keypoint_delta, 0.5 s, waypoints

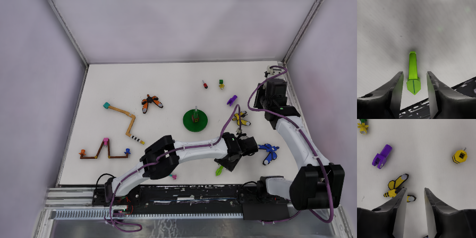R 329 786 516, 13 59 80, 99 -2 -15, 26. L 172 941 279, 14 97 20, 79 1 -61, 32. Camera 968, -3 88 48, 100 3 0

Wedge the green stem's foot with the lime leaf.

R499499501498502499506502497 L501510506497500503504501498
